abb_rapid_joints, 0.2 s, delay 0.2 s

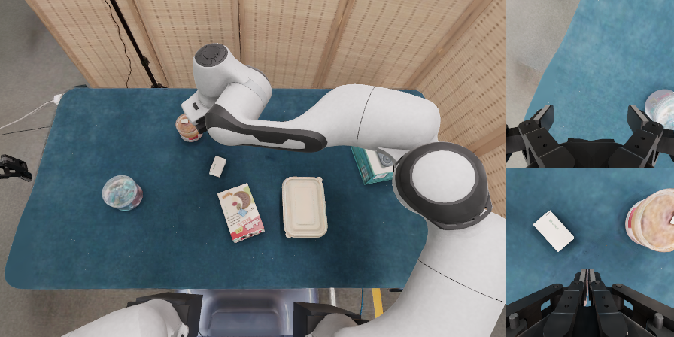R joints -20 66 71 -94 -66 111 -104, 564 126 103, 1 4 -100, 81 58 3, 3. L joints 29 -3 21 -137 1 134 -28, 317 623 200, 0 0 -100, 53 -85 0, 85. Camera 146 3 855, 37 2 -93, 7 -100 1
T_ROB_R: MoveAbsJ [-19.6,66.0,71.2,-94.3,-65.7,111.1,-104.1], vmax, fine, tool0;
T_ROB_R: g_MoveTo 2.7;
T_ROB_L: MoveAbsJ [29.0,-2.7,20.6,-136.6,1.4,133.9,-28.5], vmax, fine, tool0;
T_ROB_L: g_MoveTo 85.0;

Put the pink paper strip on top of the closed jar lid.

T_ROB_R: MoveAbsJ [-13.0,63.0,73.1,-94.1,-63.0,106.9,-98.9], vmax, fine, tool0;
T_ROB_R: g_MoveTo 0.2;
